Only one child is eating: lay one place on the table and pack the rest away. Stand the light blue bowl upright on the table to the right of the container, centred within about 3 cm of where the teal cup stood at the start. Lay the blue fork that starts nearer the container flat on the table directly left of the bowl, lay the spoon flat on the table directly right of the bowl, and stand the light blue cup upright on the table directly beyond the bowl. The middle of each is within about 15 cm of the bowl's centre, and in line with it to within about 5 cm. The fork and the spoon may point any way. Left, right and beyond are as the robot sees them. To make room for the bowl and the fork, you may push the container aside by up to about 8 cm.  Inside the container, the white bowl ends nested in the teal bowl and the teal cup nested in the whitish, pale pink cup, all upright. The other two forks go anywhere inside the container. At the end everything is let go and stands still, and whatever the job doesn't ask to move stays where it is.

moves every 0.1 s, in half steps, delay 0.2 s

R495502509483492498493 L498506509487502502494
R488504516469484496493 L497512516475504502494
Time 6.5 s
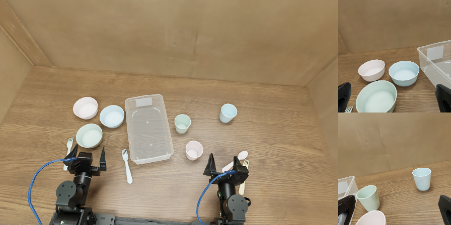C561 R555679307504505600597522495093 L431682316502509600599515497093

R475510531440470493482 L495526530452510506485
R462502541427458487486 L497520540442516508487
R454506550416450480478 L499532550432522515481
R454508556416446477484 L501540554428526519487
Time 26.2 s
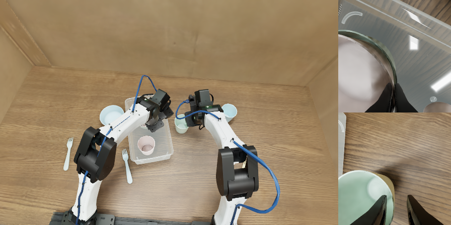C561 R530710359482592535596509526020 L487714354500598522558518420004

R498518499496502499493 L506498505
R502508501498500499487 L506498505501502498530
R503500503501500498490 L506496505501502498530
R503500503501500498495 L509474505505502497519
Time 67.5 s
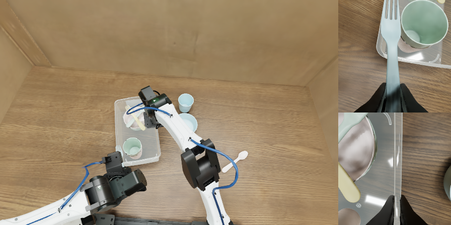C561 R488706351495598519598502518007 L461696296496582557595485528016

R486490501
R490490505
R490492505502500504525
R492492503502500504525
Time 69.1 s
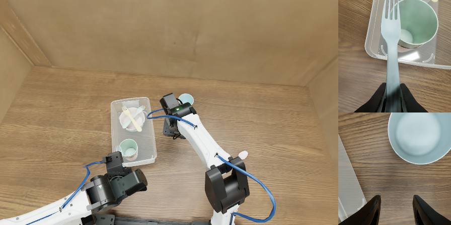C561 R515698335501599516599501483037 L462696297493583556595489528016

R661500434503558497505 L616472644497512521490
R660504432503558497500 L619480649497514524490
R658508431501556496505 L618480651499514523490
R655512431501554496500 L612482651499514526490
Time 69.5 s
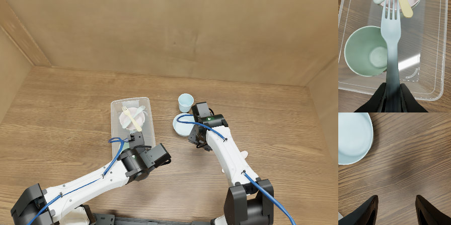C561 R541699325506599514588501452043 L477694315483584551597504526016

R650518432501552496500 L588486627503510521490
R644524432498548496500 L569492603505508518490
R604538450498532496500 L532490560508506512490
R566548470501516496500 L512484535509502505490
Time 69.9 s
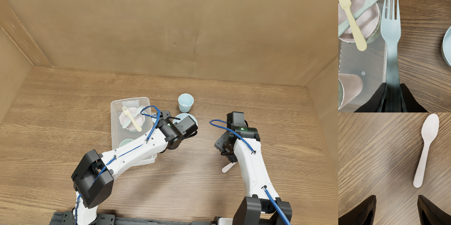C561 R568701316511599510567501426047 L495696336474584547596519519016

R528538480 L499480520509500502490
R510526479 L499478520508498499490
R506516481 L501478520510498498490
R506516481 L501478520510498498490
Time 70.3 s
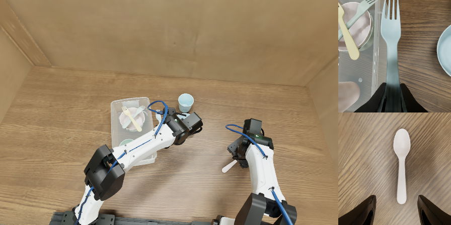C561 R578705314513598512558502418047 L498697339472583547596524516016

R504516480 L500478518510498498490
R504516480 L500478518510498498490
R503510484 L501480517507498498490
R504502493 L504484511505498497490
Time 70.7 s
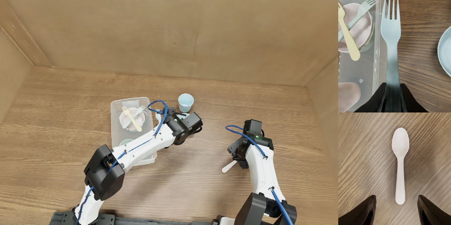C561 R578707312513599510558501418047 L497697340471583548596524516016

R503498497 L503490505
R503498500
hold
hold
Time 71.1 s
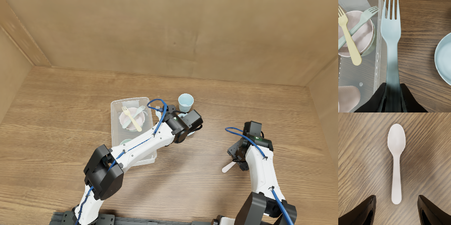C561 R579707312513599509558500419047 L498694342472582550596523517016

hold
hold
hold
hold
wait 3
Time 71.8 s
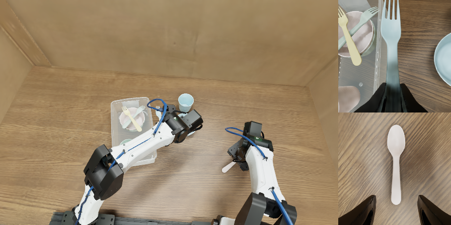C561 R579707312514599509558500419047 L498694342472582550596522517016

R498526493497502500500 L517530502503500497490
R495556488493502502500 L531556504505502494490
R495578485492502503500 L537598503513502485490
R495590488492504503500 L525638495516502482490
R496584489490504505500 L499652480508502491490
R498572490490502505500 L480640474503502497490
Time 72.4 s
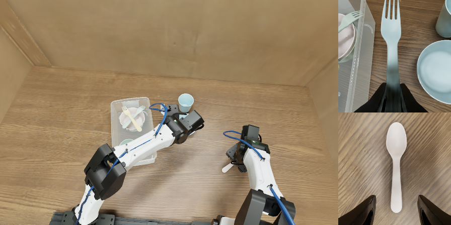C561 R579716312514598511558501419047 L505705347483578560598506520016

R500554494492502503500 L475606480
R500546494492502503500 L470590482495502509490
R500534497495502503500 L472572486494502510490
R501528498 L476560487495504509490
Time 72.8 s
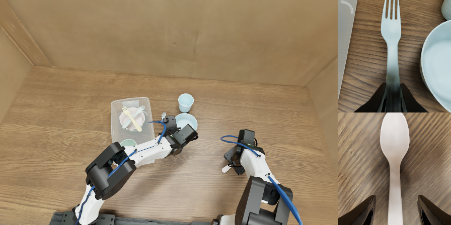C561 R579724312514599510558500418047 L504720346488577563598500520016

R501526498 L482538493496504507490
R498528496495502503500 L488520495498502506490
R497530495495500503493 L488518495496502505490
R497530492495500503493 L490518494496502505490
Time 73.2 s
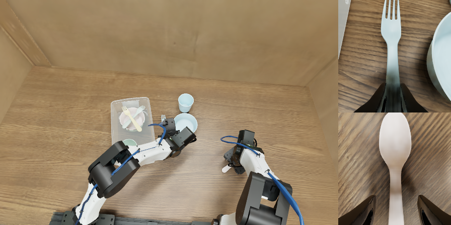C561 R580726313514598511557501418047 L504724346488577563598499519016

R497522495495500503484 L490518494496502505517
R497514497496500502488 L490516494496502505517
R497512500496500502466 L495496493497502503513
R498514499496500502471 L500476494500502500500
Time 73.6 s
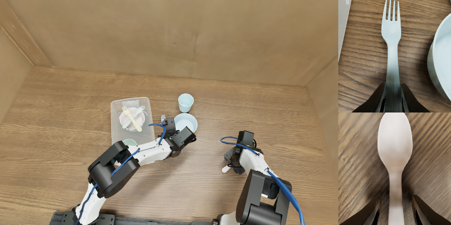C561 R580728313514598511557501418029 L504724346488577563598499519031

R497512497496500502487 L509448484
R497512497495500503487 L520418477
R495486509497496500487 L530364478508506491500
R493458523500492500490 L538322478513508485500
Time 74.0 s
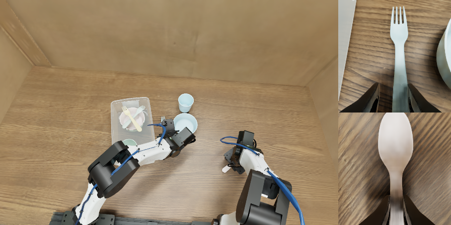C561 R580728313515598512557501418014 L501723343483579559598507519031

R469454563500470500490 L508330485513514488500
R447454603506448500490 L473356495511516494500
R417460637506424500490 L417410510507522501500
R400474639499410502490 L375452521503524505500
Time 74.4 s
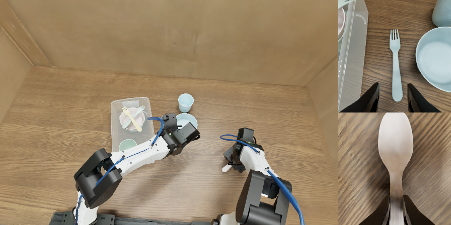C561 R578724316514599510562499422014 L503701341489577563599501515031

R392480642499404504490 L345486529498526509500
R391478644502402504490 L346500525496532510500
R406482617502414504490 L357504521496538507500
R421486593500428506490 L362504518496540507500
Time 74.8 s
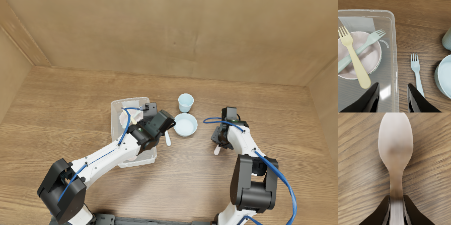C561 R564719338509598515590498456014 L482690348493573568599499511031

R448494550498454506490 L374504517498542506500
R466502521498472506490 L382506517497544503500
R476502506499484504490 L414502513499542502500
R479502506499490504490 L444498512500540500500
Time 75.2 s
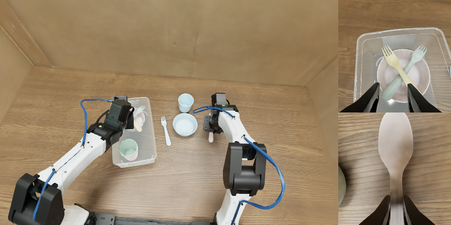C561 R556717351505598517599498486014 L454689355497572569600501504031

R479502506498494506490 L489498504501534498500
R479502506498494506490 L514496496503528497500
R478502507498494506490 L524496494503520497500
R479502508500494506490 L519498493501514496500
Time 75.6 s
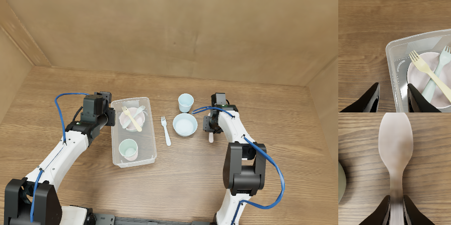C561 R556717350505599517599497489014 L441689358503573569600502493031

R481502510500496506490 L515496495501510496500
R489500506 L514496493501508496500
R495500506 L510498495503506497500
L507498495
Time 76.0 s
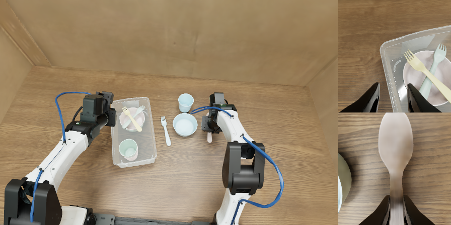C561 R553717351502599516600499491014 L442689358507573568599502488031

L504502493
L502504494
L500504497
hold
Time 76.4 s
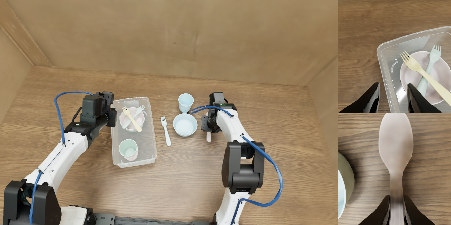C561 R553717351501599516600500491014 L443689358509572569599501486031

hold
hold
hold
hold
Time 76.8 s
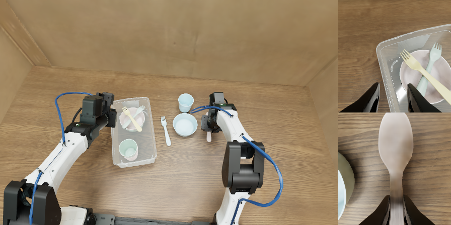C561 R553717351501599516600500491014 L443689357509572569599501486031

R501528493497500497490 L478502483497494500500
R502556489494500498490 L457504468497488500500
R502566486494500498490 L417502446497476500500
R501570474490500499490 L389500432497468500500
R501556474491500498490 L373498426497462500500
R501546480 L372496428498460499500
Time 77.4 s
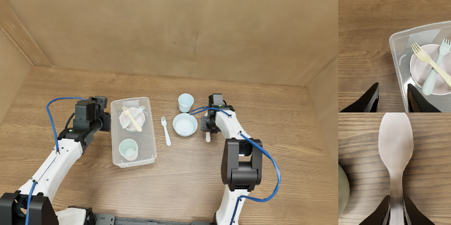C561 R553724352501599516600500491014 L432689350502572569600501496031

R501526487498500499490 L397500442496468499500
R501510493 L422504453496476499500
R499506492 L459502477496490499500
R499508492 L482500493498496499500
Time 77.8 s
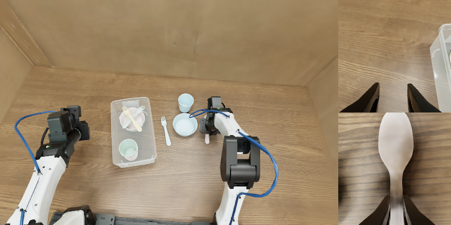C561 R553727353501599516600500492014 L414687340489571569599501515031

R499506492498500499519
R499506492498500499519
R501486493501500498515
R501466496504500498500
